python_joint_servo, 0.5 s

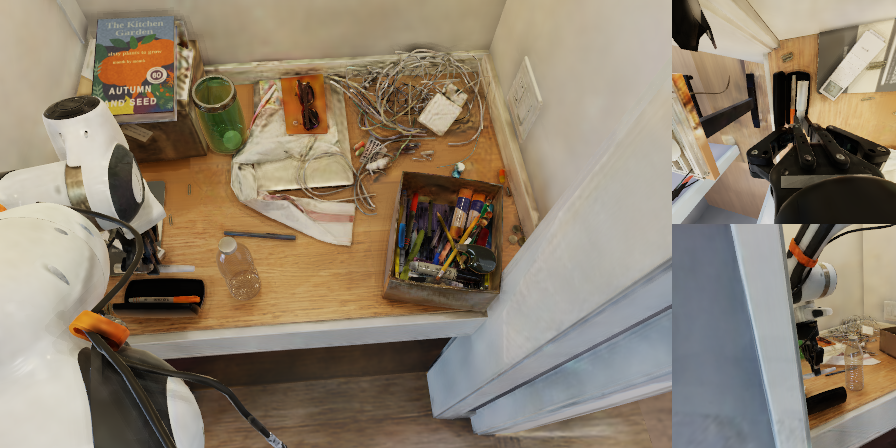R joints 21 35 -1 -97 3 118 107, 575 221 114, -23 -2 -97, 97 2 -23, 13. Camera 235 -110 943, 46 1 -89, 1 -100 0
arm.servo_j([0.363, 0.609, -0.021, -1.687, 0.061, 2.061, 1.865])
arm.gripper.move(0.013)

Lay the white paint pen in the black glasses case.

arm.servo_j([0.371, 0.679, -0.018, -1.688, 0.070, 2.133, 1.885])
arm.gripper.move(0.000)
